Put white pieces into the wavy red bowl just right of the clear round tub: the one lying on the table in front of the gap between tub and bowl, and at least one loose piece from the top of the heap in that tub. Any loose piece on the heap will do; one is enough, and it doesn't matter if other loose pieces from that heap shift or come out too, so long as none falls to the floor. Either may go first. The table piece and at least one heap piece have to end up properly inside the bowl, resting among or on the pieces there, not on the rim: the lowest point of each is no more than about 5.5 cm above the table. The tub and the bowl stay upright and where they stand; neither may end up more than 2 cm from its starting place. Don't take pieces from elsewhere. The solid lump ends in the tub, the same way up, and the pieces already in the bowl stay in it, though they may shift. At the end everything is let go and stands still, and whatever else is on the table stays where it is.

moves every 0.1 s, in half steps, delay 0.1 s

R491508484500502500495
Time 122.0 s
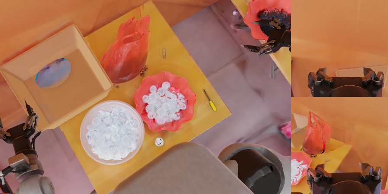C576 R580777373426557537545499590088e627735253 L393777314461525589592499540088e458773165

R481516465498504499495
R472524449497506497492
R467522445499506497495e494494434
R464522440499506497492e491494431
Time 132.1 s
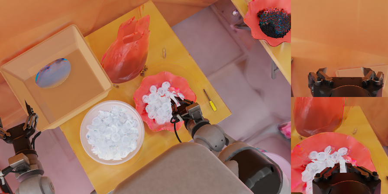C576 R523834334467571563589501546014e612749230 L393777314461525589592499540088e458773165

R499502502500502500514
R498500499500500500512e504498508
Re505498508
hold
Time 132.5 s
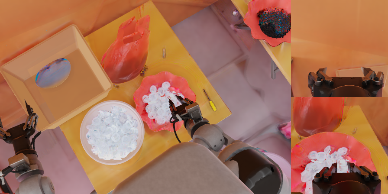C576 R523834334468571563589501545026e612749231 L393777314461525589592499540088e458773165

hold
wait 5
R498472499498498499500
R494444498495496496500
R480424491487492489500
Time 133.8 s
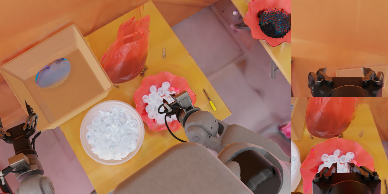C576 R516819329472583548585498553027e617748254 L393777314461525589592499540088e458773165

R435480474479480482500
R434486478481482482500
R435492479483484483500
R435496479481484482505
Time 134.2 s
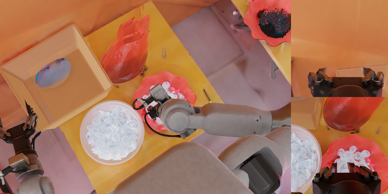C576 R503816322479593530578497563027e608746293 L393777314461525589592499540088e458773165

R435498479481484482505e400488617
R436496483483484483500e396482605
R438498482481484482500
R462500495489492490500
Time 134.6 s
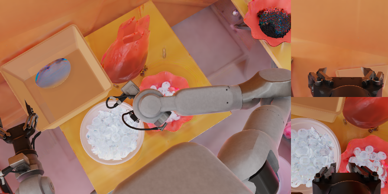C576 R492816316488598514570498571031e591745313 L393777314461525589592499540088e458773165

R468502501493494491500e440468553
R468508484487492489500e432466552
R460504492491490490500
R478506496494494494500
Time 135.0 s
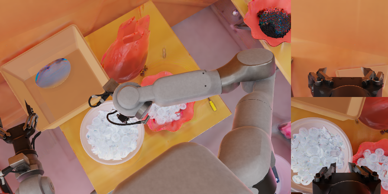C576 R483816312496600503565501576031e575738326 L393777314461525589592499540088e458773165

R482510496e468478523
R486514497e472472524
R485512499
R489510496499500497500
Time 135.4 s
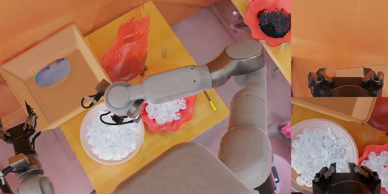C576 R480818311498600501563501577031e569734330 L393777314461525589592499540088e458773165

R489510494e476476519
R490510498e477466523
R491508501
R491508497
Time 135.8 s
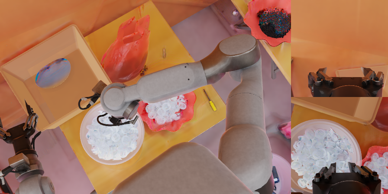C576 R478820310498600500564501577031e565731333 L393777314461525589592499540088e458773165

R492506497e482474515
R498504499e486472516
R501498504
R500500500
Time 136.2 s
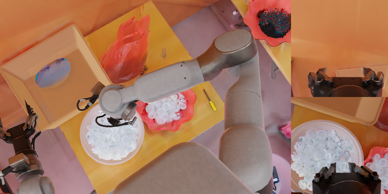C576 R477821309499600500563501577031e562728335 L393777314461525589592499540088e458773165

hold
hold
R499514502500496500500
R501526504498494499500
R504522501e487478512
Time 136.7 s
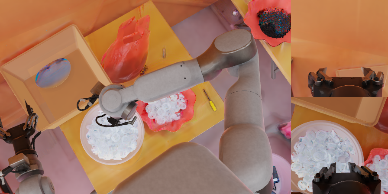C576 R477822310498600500562501578031e562727335 L393777314461525589592499540088e458773165

R502518501500498500500e481468517
R498516506502496501500
R501520503
R502516501501496498500e481480510
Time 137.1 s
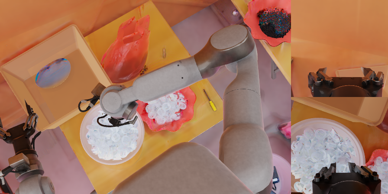C576 R477826310498600500561501580031e560724337 L393777314461525589592499540088e458773165

R503516499e478470513
R498512506
R501514504
R500514500
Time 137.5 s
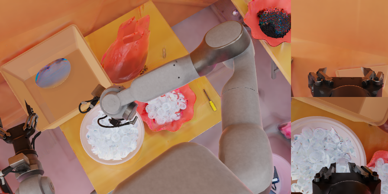C576 R477829310499600500559501581031e557721338 L393777314461525589592499540088e458773165

R501510496e484478509
R501504496498500499469e484476509
R498498506500500500469
R499500502500500500479
